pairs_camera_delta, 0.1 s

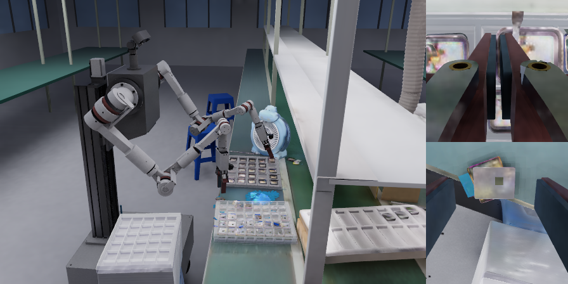R 40 215 1790, -1 94 35, 27 34 -90, 51. L 325 74 2137, 41 87 28, -10 35 -93, 3. Camera 866, 0 -94 -34

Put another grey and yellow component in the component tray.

R: position x=-2 y=+11 z=+5 rotation rx=+0.0 ry=+1.1 rz=+0.4 grip=+1 | L: position x=+4 y=+9 z=+4 rotation rx=-0.1 ry=-0.1 rz=-0.1 grip=-3
